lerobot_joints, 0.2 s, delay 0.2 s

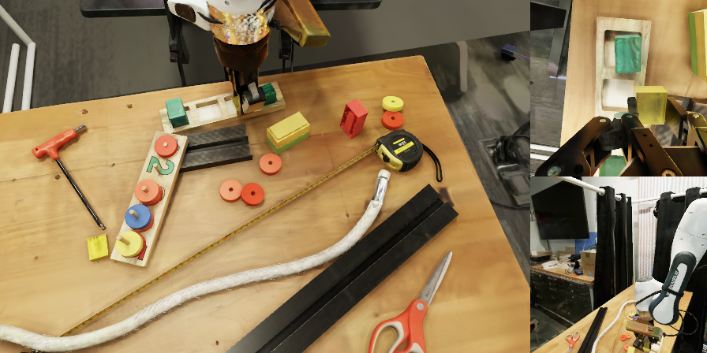R joints -6 21 11 -143 -18 161 91, 451 59 57, -3 -2 -100, 94 35 -3, 27. Camera 869 92 601, -46 0 -89, 0 100 0
{"j1.pos": -6.4, "j2.pos": 20.7, "j3.pos": 11.4, "j4.pos": -142.9, "j5.pos": -18.1, "j6.pos": 161.2, "j7.pos": 91.0, "grip.pos": 34}

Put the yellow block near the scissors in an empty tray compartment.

{"j1.pos": -3.5, "j2.pos": 19.4, "j3.pos": 6.8, "j4.pos": -148.1, "j5.pos": -21.9, "j6.pos": 167.9, "j7.pos": 95.6, "grip.pos": 0}
